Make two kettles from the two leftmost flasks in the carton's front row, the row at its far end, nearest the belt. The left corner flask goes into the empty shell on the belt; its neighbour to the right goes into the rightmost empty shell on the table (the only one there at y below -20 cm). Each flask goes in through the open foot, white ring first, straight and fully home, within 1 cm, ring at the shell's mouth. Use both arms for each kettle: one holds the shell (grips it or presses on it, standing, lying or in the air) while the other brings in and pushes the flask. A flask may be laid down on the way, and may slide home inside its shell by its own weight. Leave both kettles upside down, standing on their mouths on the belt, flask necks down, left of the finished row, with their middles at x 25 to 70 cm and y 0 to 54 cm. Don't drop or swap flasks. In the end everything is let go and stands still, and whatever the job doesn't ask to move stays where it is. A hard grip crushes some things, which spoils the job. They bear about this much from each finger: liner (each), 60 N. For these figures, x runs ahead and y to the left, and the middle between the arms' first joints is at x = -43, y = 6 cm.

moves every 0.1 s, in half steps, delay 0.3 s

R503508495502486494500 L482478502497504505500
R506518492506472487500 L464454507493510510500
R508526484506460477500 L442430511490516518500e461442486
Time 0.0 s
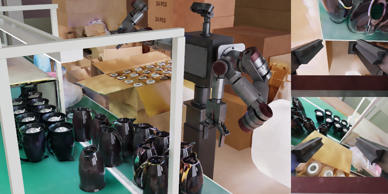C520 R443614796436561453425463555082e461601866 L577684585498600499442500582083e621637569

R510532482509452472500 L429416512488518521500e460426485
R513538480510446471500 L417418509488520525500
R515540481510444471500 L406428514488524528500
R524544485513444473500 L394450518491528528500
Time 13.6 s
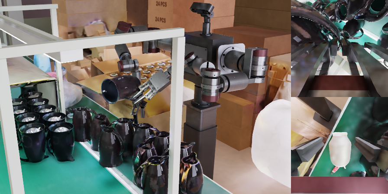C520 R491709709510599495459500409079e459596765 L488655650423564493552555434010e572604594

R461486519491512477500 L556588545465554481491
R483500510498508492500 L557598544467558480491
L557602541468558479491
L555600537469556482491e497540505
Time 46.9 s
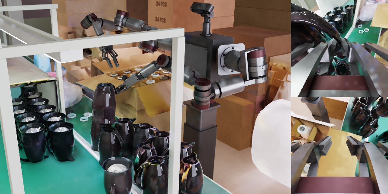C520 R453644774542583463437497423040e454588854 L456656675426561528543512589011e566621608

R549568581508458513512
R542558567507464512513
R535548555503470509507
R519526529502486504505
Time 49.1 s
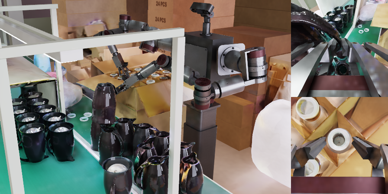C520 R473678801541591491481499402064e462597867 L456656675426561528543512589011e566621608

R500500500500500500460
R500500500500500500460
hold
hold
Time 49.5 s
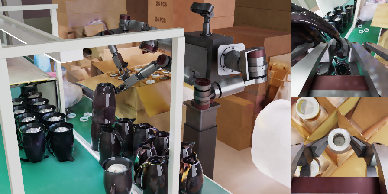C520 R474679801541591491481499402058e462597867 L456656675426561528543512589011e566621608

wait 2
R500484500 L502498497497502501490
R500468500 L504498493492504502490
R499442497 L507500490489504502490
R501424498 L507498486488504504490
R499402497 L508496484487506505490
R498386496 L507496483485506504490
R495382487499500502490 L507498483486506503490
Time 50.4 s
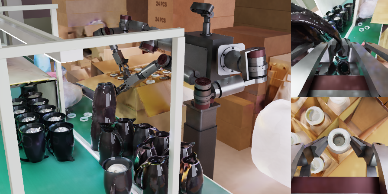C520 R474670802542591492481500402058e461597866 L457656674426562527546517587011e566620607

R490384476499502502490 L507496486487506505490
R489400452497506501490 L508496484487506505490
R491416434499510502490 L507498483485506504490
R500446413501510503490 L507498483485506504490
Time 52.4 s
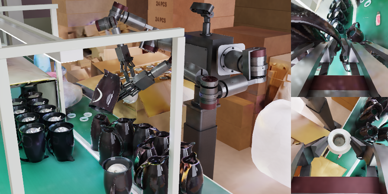C520 R481651724529595486458500409058e450570799 L465653660421559513556564553011e571615596

R493604486516498530490 L508496484486506503490
R499598494517496536490 L508496484488506504490
R503594499518496538490 L507496483487504505490
R508584498515496532490 L507498483485506504490
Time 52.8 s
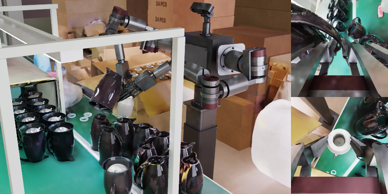C520 R475676717513599494456501410058e452576783 L467653656419558510557571541011e572614594

R515578496512494525490 L507498483485506504490
R523566491509496516490 L507496483487506505490
R532556488506498506490 L508496484485506504490
R539548485 L508498481485506504490
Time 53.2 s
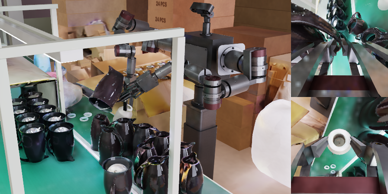C520 R475694716489599505457500410058e463580765 L469653654418557508556577531011e574613592

R546544482 L507496483487506505490
R547540481 L507498483488504504490
R549540480 L508498484486504503490
R546542482 L508498484485506504490
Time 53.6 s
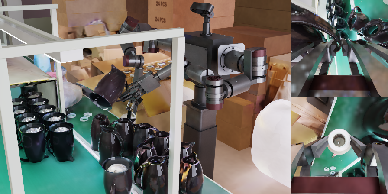C520 R482705713484598508457501410058e470588755 L471652650416554506554582519011e576613590

R543544483 L508496484485506504490
R533544486e520554482 L508496481485506504490
R530544491e515556488 L507496483487506505490
R522546496 L507498483487506505490
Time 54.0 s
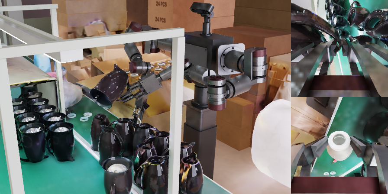C520 R490712710484598508457501410058e476594750 L472651648415553504553584510011e577612588

R519544496 L508498484486506503490
R514538497500498500524 L510498485486506503490
R511534498500498500524 L510498485485506504490e511508491
R507520500500500500521e502532501 L516500494477510499490
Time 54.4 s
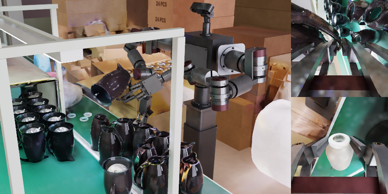C520 R495722707484598508457501410057e480604747 L474651644413550503550587496011e580612585

R504506501500500500506e497526505 L524506504470512494490
R492456504495502487500 L533502520460518488490
R484410509487502472500 L540506530452522482490
R453396512480506462500 L544504539447524481490e460438552
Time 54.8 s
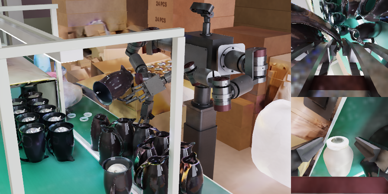C520 R497728706483598508458500409079e480608747 L477651643414550501549585479011e580610584

R438406516476508457500 L546504543444526479490e455440566
R422428527475514452493 L550520548447530479490
R416446532474516449493 L551530546450534481490
R424466533480518458492 L554552546453540483490
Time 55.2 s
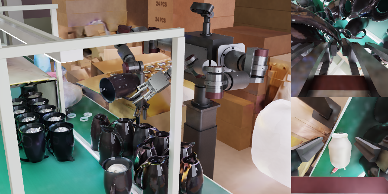C520 R494712709505600498459500409079e461601762 L486654648421561494553563443011e574599592

R439478529485516466500 L556568545458544484490
R470488516493508481500 L559588545463550483490
R487500508499506494500 L559600545466554482490e489546505
L560604540466554482490e487556508
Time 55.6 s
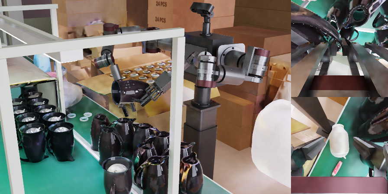C520 R480701714535591480453499412072e443603791 L497663657428569491538528412011e568593602

L558606539466552482490
L548598532465548488490
L539590524462544491490
L526574515466536496490
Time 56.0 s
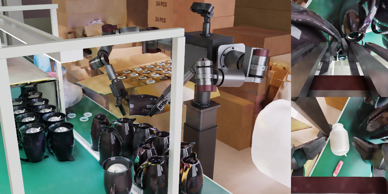C520 R477701716539589477450500413071e441605797 L509682666435576499501499400011e565599606

L514558507471528500490e489538534
L508530503484516499490e495530514
L506512502
hold
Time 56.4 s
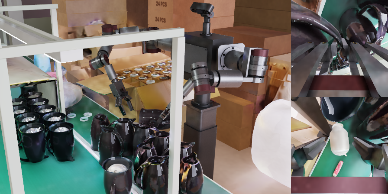C520 R477701716539589477450500413071e441605797 L516699671439579498470475408011e562604613

hold
hold
R476506510509500516500 L501506503
R452510518519500529500 L502514504498500499490
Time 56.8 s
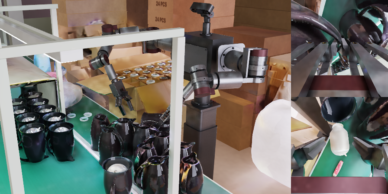C520 R477701716539589477450500413071e441605797 L517702671439579497465471411011e562607615

R432514522523494542500 L504522505495502497490
R422522527525494548500 L504528505495504497490
R428536524522494546500 L503526507497504498490e499528504
R439548522521492541500 L502526504498502496490e502528501
R460564516515494527500 L502522504
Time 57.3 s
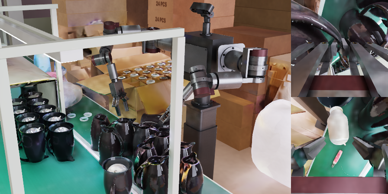C520 R467704720519598490450501413071e444600789 L517705671440580496465469412011e561609617

R477572509509494516500 L498516503
R491572506506496509500 L495514504
R498568503504496505500 L496512502
R502554501 L496510502
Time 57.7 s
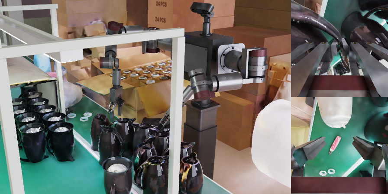C520 R456713724495600502453500412071e448598778 L517709672441581496463469412011e561613617

R504540501503498502500 L496510502
R504520501 L499506502e504516498
R504506501 Le502514497
hold
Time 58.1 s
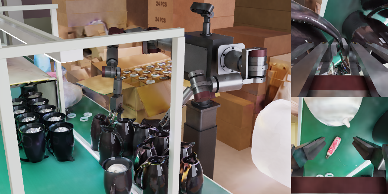C520 R454727725490599505455500411071e450606774 L516712673441581496463469412011e561614618

hold
hold
hold
hold
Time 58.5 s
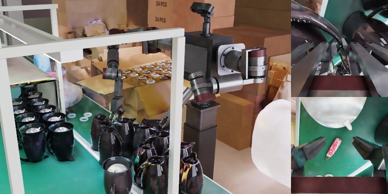C520 R454728725490599506455501411071e451608773 L516713673441581496463469412010e561616618

R511502495497498498500
R521502490494496494500
R532502488495494489500
R539502485495494487500
R547502481493496486500
R551500479492496483500
R557500476492496480500
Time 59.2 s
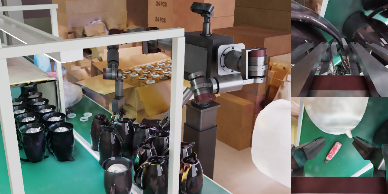C520 R459729723494600503458500409071e451608774 L516713673441581496463469412010e561616618

R558500474490500479500
R561498474490500479500
R561498474491500477500
R560498475493500478500
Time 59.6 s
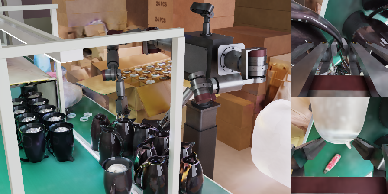C520 R470729718507600497461500408071e450611775 L516713673441581496463469412010e561616618

R556498478492502480500
R549498480492500483500
R543498483494500484500
R540496484494500484500
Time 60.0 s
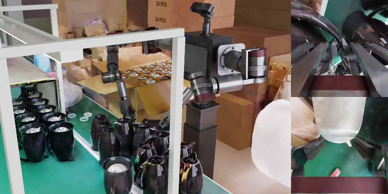C520 R481728713521597491462500408071e449615777 L516713673441581496463468413010e561616618

R536496486494502484500
R536498486494502484500
R535498487495502487500
R529498489496502488500
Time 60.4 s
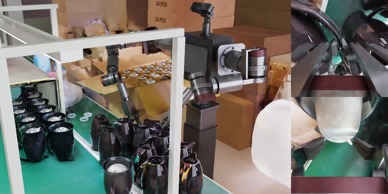C520 R491727709534593486463499407071e450619778 L516713673441581496463468413010e561616618

R523498491497500491500
R512500496
hold
hold
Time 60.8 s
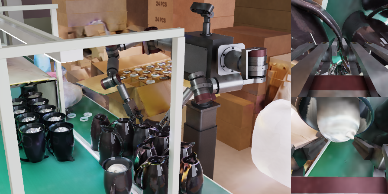C520 R498727706542589482462500408071e450623780 L516713673441581496463468413009e562616618

hold
R479480505
R458458515 L500498500499502502492
R445430521 L499490502502506511492
R442412521 L497482501504512519492
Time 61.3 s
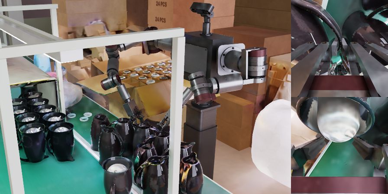C520 R498726706543588482462500408071e449623781 L516713673441581496463468413009e562616618

R444394518 L496464499508520534492
R453382516 L492448502513524545492e539562428
R462380513497506501500 L486426503516524552492e553564415
R468386512498508499500 L480410501520524557492
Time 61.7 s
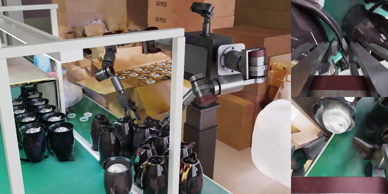C520 R488712710543588482461500408071e445614787 L515709674432574502461466414009e564619614

R476398515497516498495 L472394503524522557492
R486406517493522496495 L467388502526520554492
R492416519492528494491 L470394502533514537492
R494422520492532494494 L474406499538510523492e538488451
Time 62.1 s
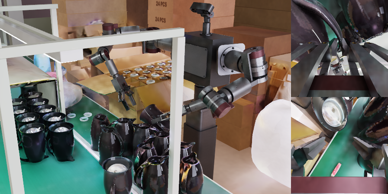C520 R482689713543588479457500410070e442602795 L511693676412541524459462417009e573629599

R495424521492534494491 L477418494546504500492e534478453
R497424519492534494495 L482434490553500483492
R497424519492532494492 L484440492557500476492
R497424519492532494494 L484442492558500474492
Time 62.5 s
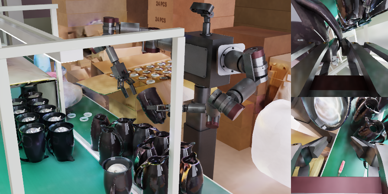C520 R481671717542584466439499421061e440594810 L505672676409513539459476412009e581628587

R497424519492534494491 L486444493559500480492
R495424521491534496494 L487446494561500488492
R499426519493530496492 L489452495563502499492e537544489
R503428514494528494495 L492460497564502505492e528564505
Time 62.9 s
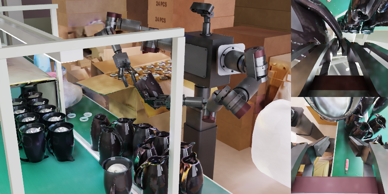C520 R482658721537581454423499436052e442588824 L502662675411512543459518410009e586622580

R510434509497524493495 L497474501563506514492
R514440507498522492500 L499476504560508521492
R521444502501518491500 L504486508549508531492
R523448498503516492500 L506492509541508535492
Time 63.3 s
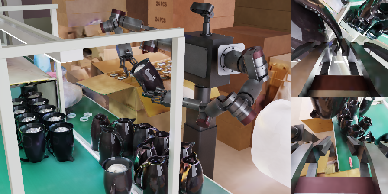C520 R482642725528577443409503459042e446584837 L499650673411490545459563434009e592630579

R526450498504514491500 L509498511519500537492
R527450499502514489500 L509498511500490536493
R527450499504514491495 L508500510480478533493
R526450498504514491495 L504500508464470531493
